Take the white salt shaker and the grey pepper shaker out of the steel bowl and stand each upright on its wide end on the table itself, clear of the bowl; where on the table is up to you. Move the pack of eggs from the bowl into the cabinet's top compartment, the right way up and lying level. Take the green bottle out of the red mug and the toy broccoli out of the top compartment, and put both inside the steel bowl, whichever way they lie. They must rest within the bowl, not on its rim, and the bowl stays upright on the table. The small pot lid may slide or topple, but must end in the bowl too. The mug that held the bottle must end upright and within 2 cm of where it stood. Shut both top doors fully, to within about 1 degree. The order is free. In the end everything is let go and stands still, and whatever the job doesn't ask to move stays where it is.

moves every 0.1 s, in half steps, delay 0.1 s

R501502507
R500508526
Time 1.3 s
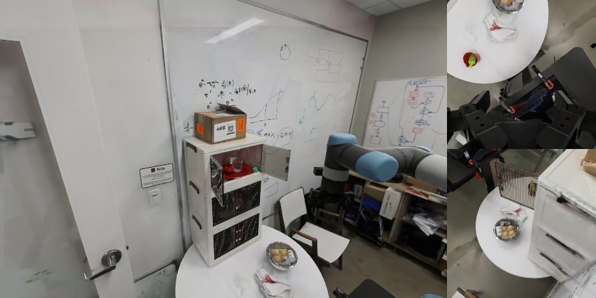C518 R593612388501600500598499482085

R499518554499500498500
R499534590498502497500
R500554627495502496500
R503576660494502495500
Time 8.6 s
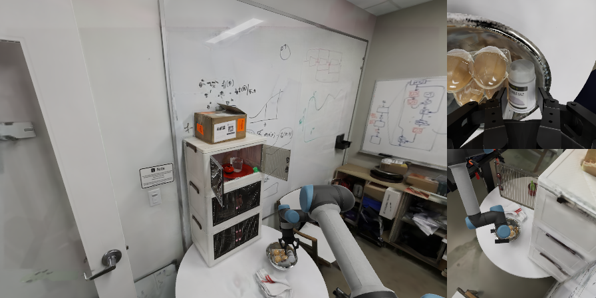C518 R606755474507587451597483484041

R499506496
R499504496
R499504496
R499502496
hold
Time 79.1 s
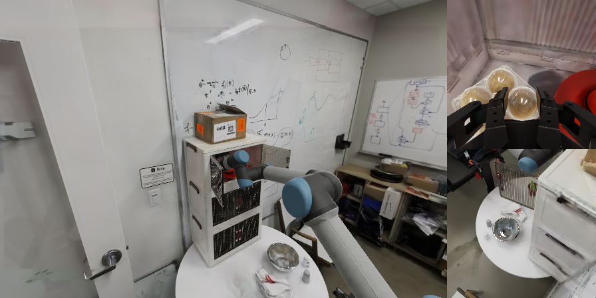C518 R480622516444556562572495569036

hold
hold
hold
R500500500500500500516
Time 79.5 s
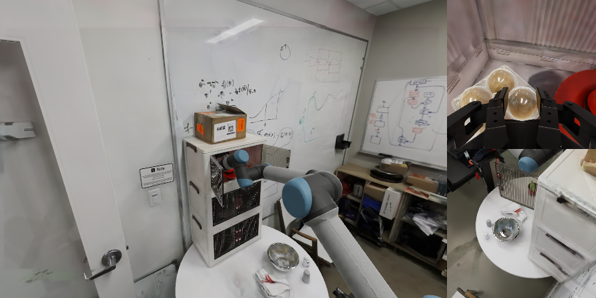C518 R480622516445556562572495569036

R500502500500500500516
R500502500500500500516
R500502500500500500516
R500502500500500500515
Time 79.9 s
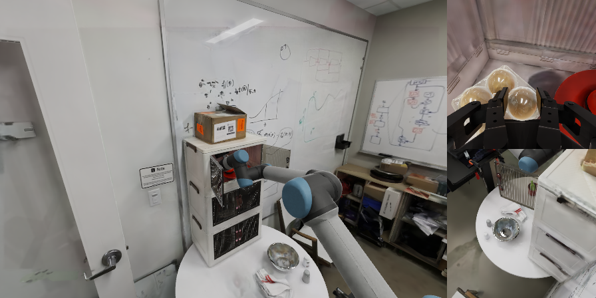C518 R480622516445556562572495569044

hold
hold
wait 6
R503494498512500509500
R506486495523500520500
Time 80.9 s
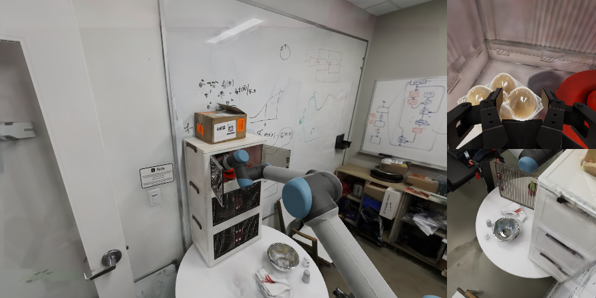C518 R480622516444556562572495569052

R511474489533500530500
R518464484541502536500
R531448468544502540500
R542438457544502540500
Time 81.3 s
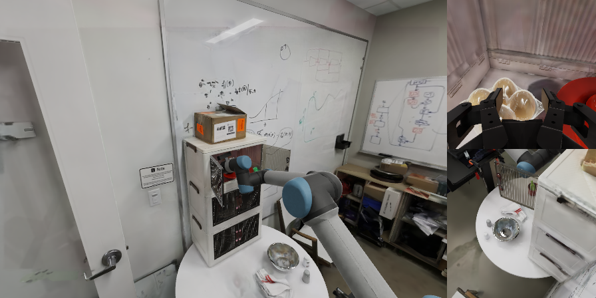C518 R481620515439542568573494568052

R562424434536500533500
R577412417530500525500
R592402400521500517500
R601396389514500512500
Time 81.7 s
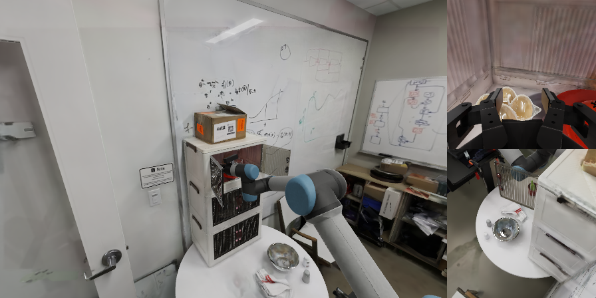C518 R487612508435522573574494567052

R581418412509500508500
R584418409506500505500
R587416404505500506500
R571434425
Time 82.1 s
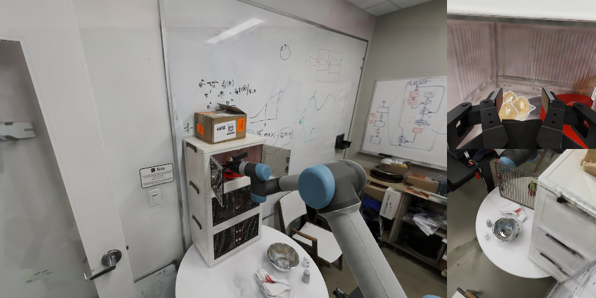C518 R497602496434516574574493567052

R551450445
R531468468
R518480484
R511488494
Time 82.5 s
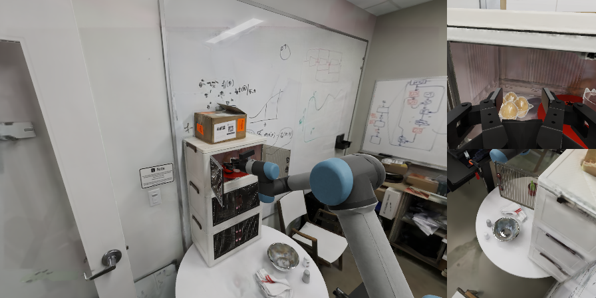C518 R503596488434514574574494567052

R508490497
R504494499
R503496500
hold
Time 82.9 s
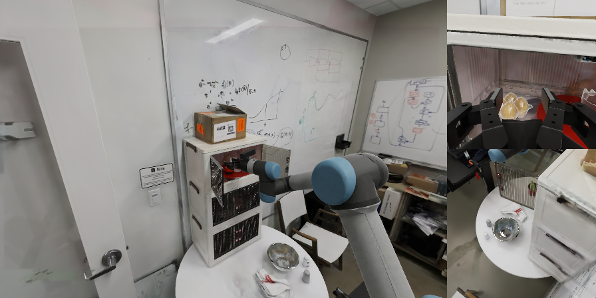C518 R505595488434514574574494567052

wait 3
R501504507499502498500
R506512524496508498500
R514524547492518496500
R523540576485530494500
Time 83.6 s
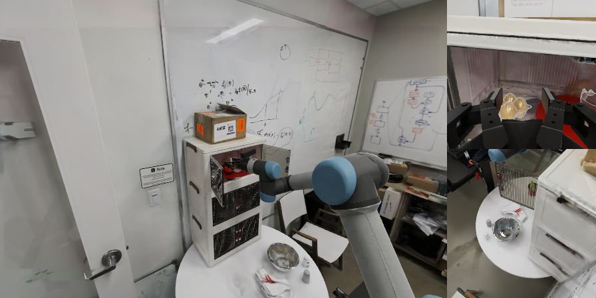C518 R505594489435514575575494566052

R536558601480544490500
R549572622476556488500
R563586633473566485500
R577594635472574481500
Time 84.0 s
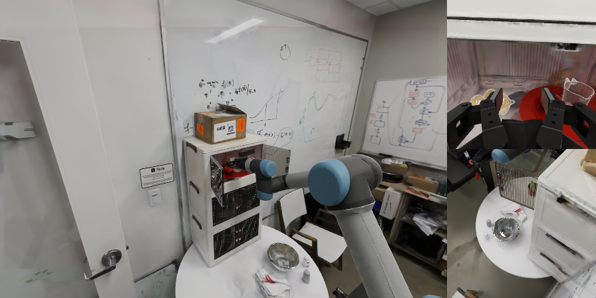C518 R509598498446520582583496556052

R591600630472580477500
R601600617473584472500
R609594600475586468500
R611584581480586465500
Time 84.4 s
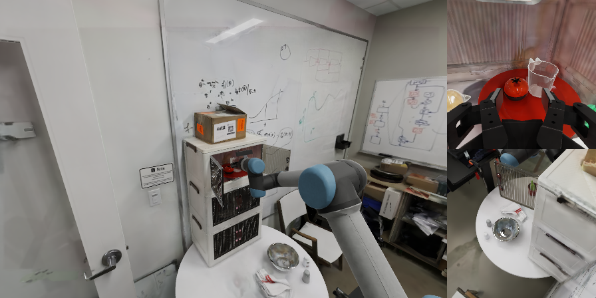C518 R520610516480535592597493524052

R611570561485582464500
R603554541488578461500
R595540525492572461500
R581526510495564464500
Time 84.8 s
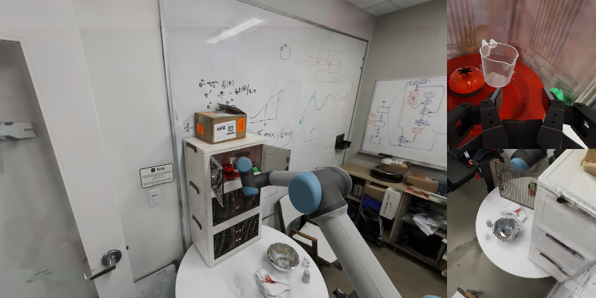C518 R534618525518541589597479490052

R567516501496554465500
R550510496498542471500
R535508496500530477500
R518506496499518486500
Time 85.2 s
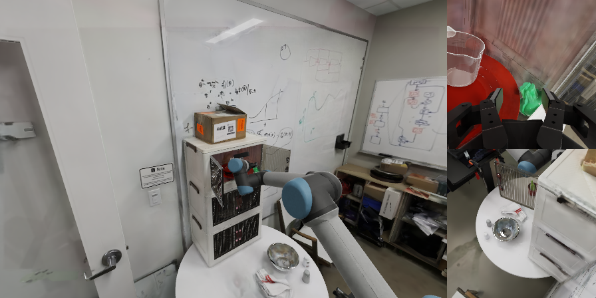C518 R543620525544538581588466468052

R508508497500510490500
R502508499499506496500
R497510500
R497510500
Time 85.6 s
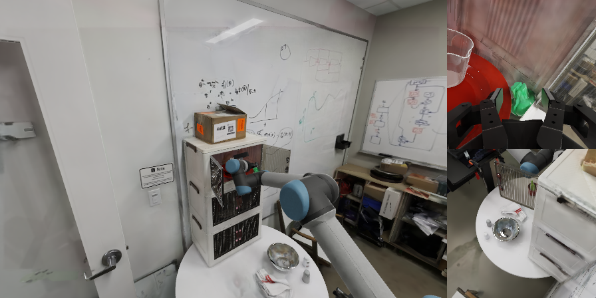C518 R546619525551536578585462463052

R496510501
R497508500
R497504500
hold
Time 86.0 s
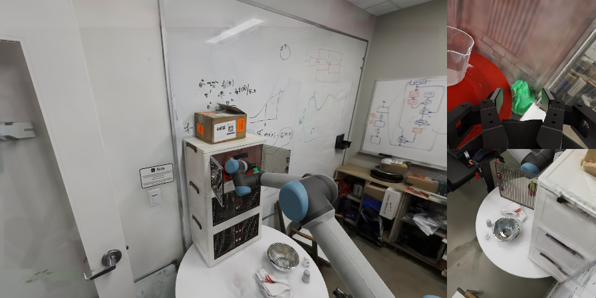C518 R545621525551536578584461462052

hold
hold
hold
R505504509500500500489
R511510517500500500489
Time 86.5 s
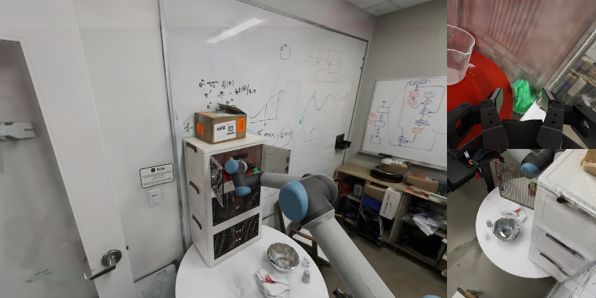C518 R545621525551536578584461463052

R514514525500500500489
R518518529
R519518531
R517516528
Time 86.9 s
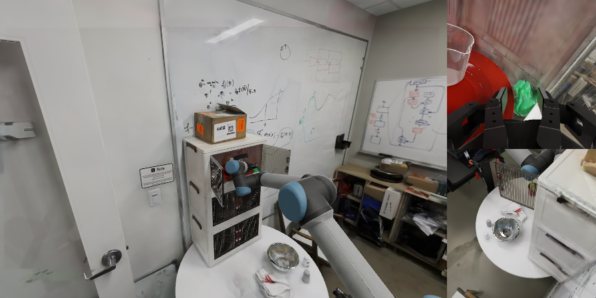C518 R546622527551536578584461463041

R517514525
R517512522
R517512522
R516510521
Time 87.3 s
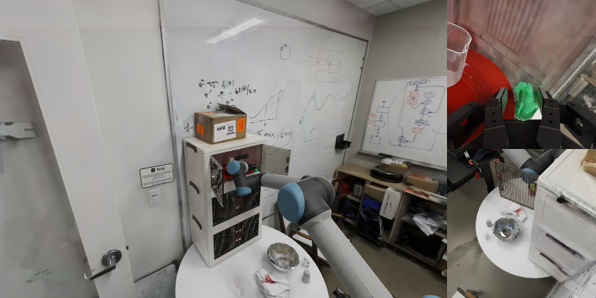C518 R547624530551536578584461463041

R516510521
R515508516
R514506515
R513506513
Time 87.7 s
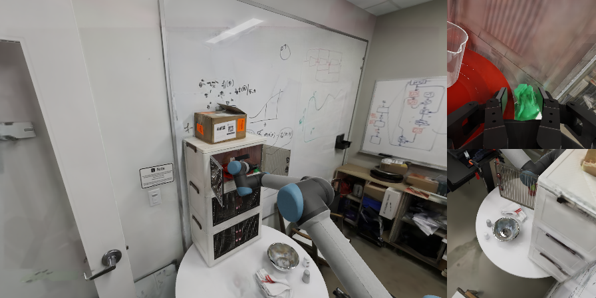C518 R549625532551536578584461463041

R513506513
R511506511
R510504510
R510504510
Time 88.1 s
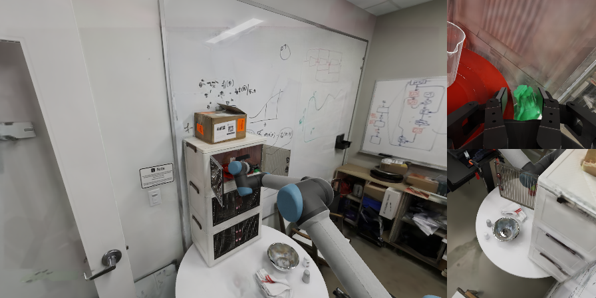C518 R550626533551536578584461463041

R510504510
R510504510
R509504508
R509504508
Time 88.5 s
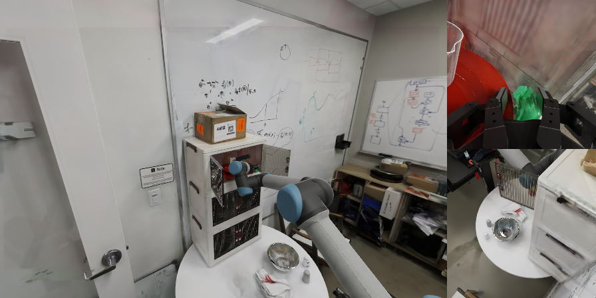C518 R550627534551536578584461463041

R508502507
R509502508
R509502508
R508502507
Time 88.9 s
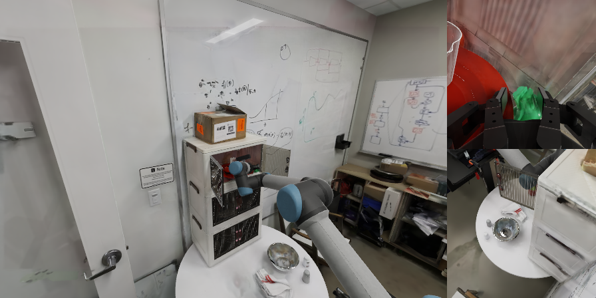C518 R551627535551536578584461463041

R508502507
R508504507
R509504508
R508502507
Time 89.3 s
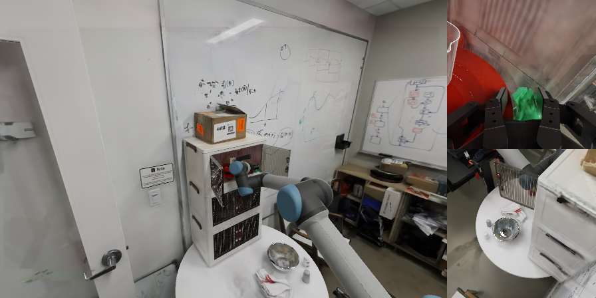C518 R551627535551536578584461463041

R508502507
R505502506
R504502505
R504502505
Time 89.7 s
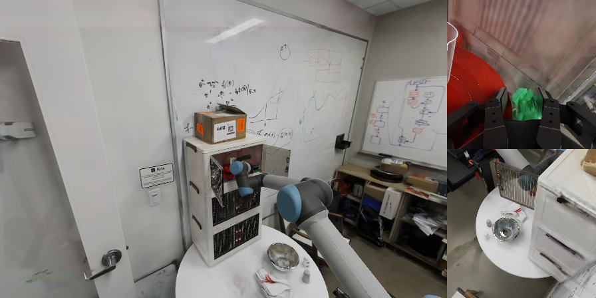C518 R552628536551536578584461463041

R504502502
R504500502
hold
hold
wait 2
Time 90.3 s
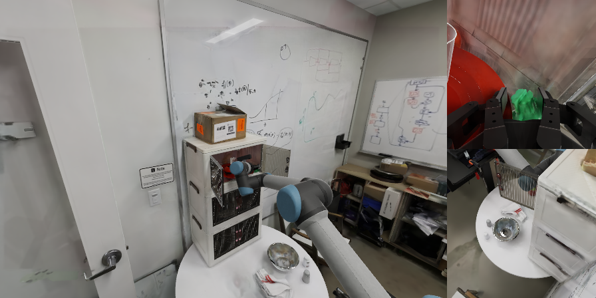C518 R552628537551536578584461463041

R500500500500500500460
R500500500500500500460
R499500498500500500460
R500500500
